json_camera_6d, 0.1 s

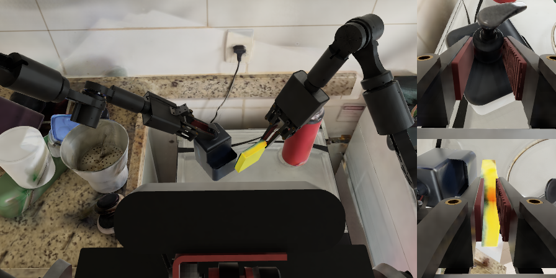R 159 3 1007, -34 56 75, 58 75 -30, 11. L -3 -21 1116, 74 28 61, 20 77 -60, 28. Camera 941, -2 -63 -78
{"right": {"position": [0.159, 0.003, 1.007], "rotation": [0.738, -0.338, 0.584, 0.584, 0.753, -0.303], "gripper": 0.011}, "left": {"position": [-0.003, -0.021, 1.116], "rotation": [0.640, -0.567, -0.519, 0.200, 0.774, -0.600], "gripper": 0.028}}

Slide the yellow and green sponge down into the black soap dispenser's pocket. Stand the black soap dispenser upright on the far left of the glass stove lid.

{"right": {"position": [0.127, -0.011, 1.027], "rotation": [0.758, -0.320, 0.569, 0.586, 0.718, -0.376], "gripper": 0.000}, "left": {"position": [-0.005, -0.019, 1.118], "rotation": [0.639, -0.566, -0.521, 0.198, 0.775, -0.600], "gripper": 0.000}}
